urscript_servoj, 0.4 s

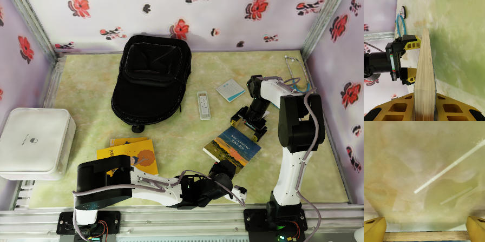R joints 5 118 80 -62 -12 47, 326 -247 13, -19 18 -96, -69 -73 0, 75. L joints -84 110 57 20 -36 71, 156 -160 92, 67 -61 -44, -31 31 -90, 12. Camera -167 6 942, 51 -1 -86, -2 -100 0
servoj([0.0827, 2.0544, 1.3878, -1.0877, -0.2038, 0.8152]) # right
rq_move(50) # right
servoj([-1.4710, 1.9117, 0.9904, 0.3564, -0.6254, 1.2400]) # left
rq_move(222) # left

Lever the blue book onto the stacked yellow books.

servoj([0.0515, 2.0608, 1.5341, -1.2346, -0.1982, 0.7828]) # right
rq_move(52) # right
servoj([-1.4839, 1.8219, 1.0326, 0.1813, -0.6289, 1.2307]) # left
rq_move(255) # left
